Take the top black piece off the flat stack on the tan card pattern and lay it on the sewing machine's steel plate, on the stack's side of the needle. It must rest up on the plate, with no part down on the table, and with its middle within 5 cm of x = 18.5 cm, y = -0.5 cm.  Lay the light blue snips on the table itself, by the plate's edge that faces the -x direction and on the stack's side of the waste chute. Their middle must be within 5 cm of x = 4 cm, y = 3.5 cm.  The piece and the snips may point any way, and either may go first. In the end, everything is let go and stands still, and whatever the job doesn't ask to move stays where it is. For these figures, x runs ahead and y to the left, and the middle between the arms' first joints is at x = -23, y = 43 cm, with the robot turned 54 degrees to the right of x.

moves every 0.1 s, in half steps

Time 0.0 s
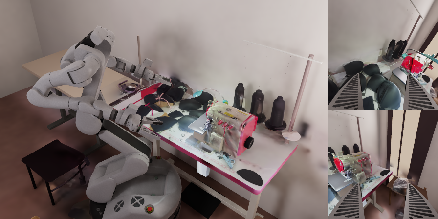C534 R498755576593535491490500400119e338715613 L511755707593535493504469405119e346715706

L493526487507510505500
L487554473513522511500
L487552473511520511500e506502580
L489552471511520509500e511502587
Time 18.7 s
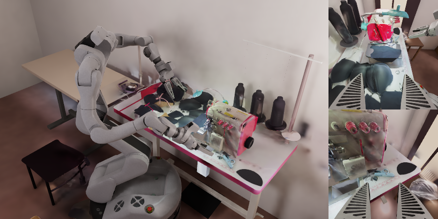C534 R565795583576563516530488405077e420753575 L524767686554572455437499423104e418699777

R548512495496494502494 L504492498
R557526502495492507494 L504494498
R570530499495490509500 L504496500
R548508495496494502500 Le500484502
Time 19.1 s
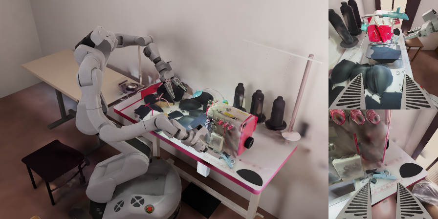C534 R574801584572567518535488407070e431750574 L525767685554571455437499423104e418699777

R548508493 Le500484504
R554526500 L496502500
R561530502 L500500500
R544514499
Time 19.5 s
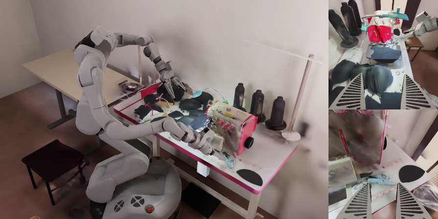C534 R583806584572567518536487408070e439748576 L525766685554571455437499423104e418697777

R534510500
R532512501
R532514501
R528510501
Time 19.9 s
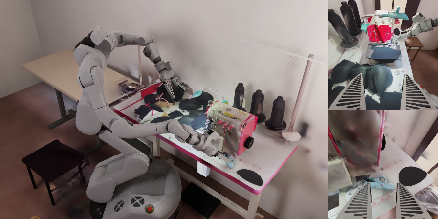C534 R590809584572567518536487408070e445745578 L525767685554571455437499423104e418697777

R522506502
R518504500
R514504501
R512504501
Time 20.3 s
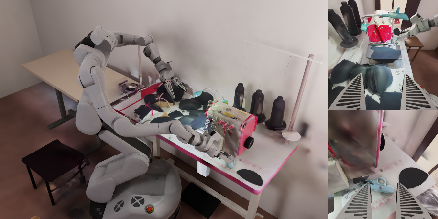C534 R592811584572567518536487408070e448744579 L525767685554571455437499423104e418697777

R512504501
R512504499
R512502499
R510500501
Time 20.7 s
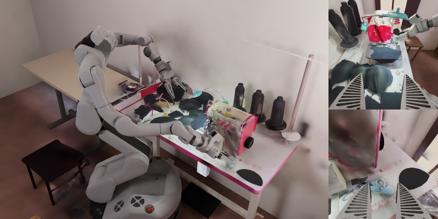C534 R594812584572567518536487408070e449743580 L525766685554571455437499423104e418697777

R506498501
hold
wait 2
R506502499498500500495
R510504501498502500495
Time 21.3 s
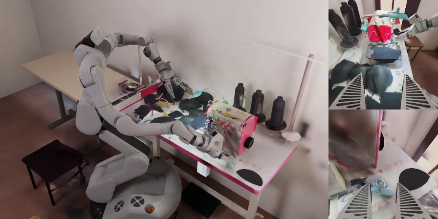C534 R595812584572567518535486408067e450742580 L525766685554571455437499423104e418697777

R512504501500502500492
R512504503500500500492
R512504501500500500492
R512502503500500500492
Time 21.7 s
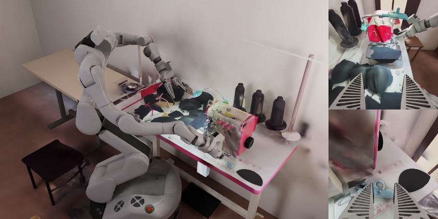C534 R597813584572567517535486407054e453741582 L525766685554571455437499423104e418697777

R512504503500500500492
R512504501500502500495
R512504501500502500492
R512502503500500498492
